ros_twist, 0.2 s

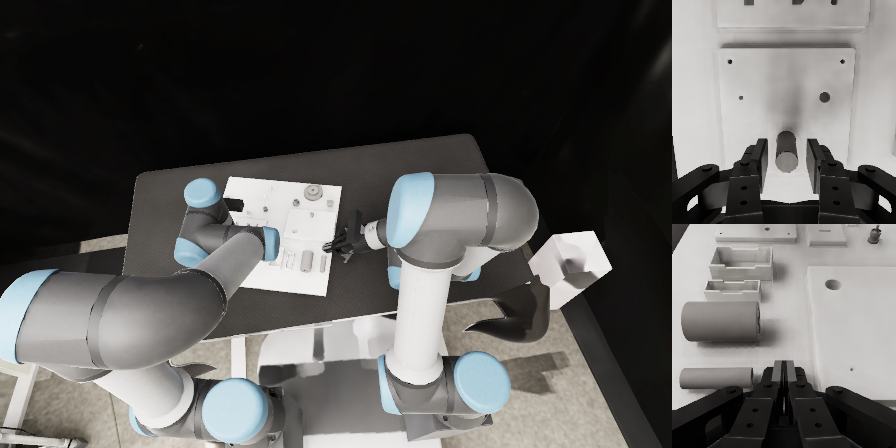R 437 29 27, 18 77 -61, 98 -22 1, 1. L 441 305 61, 0 0 -100, -23 -97 0, 28. Camera -118 43 1085, 51 -3 -86, -10 -99 -2

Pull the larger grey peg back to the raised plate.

right_twist: {linear: {x: 0.000, y: 0.000, z: 0.000}, angular: {x: 0.00, y: 0.00, z: 0.00}}
right_gripper: {position: 0.000}
left_twist: {linear: {x: 0.000, y: 0.001, z: 0.002}, angular: {x: 0.00, y: 0.00, z: 0.00}}
left_gripper: {position: 0.028}
